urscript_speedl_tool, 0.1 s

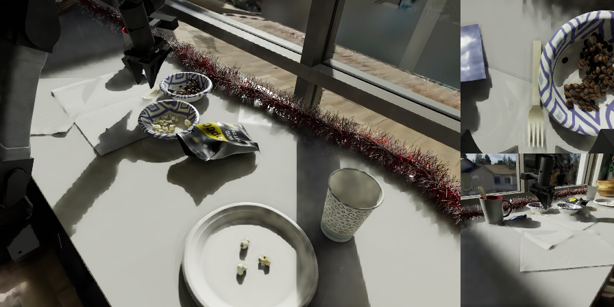R -222 418 742, 12 98 14, 88 -4 -48, 44. Camera 476, 2 67 74, 100 -3 0

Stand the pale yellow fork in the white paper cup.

speedl(in_tool([-0.020, 0.001, 0.022, 0.02, -0.04, 0.03]), a=5)
rq_move(105)
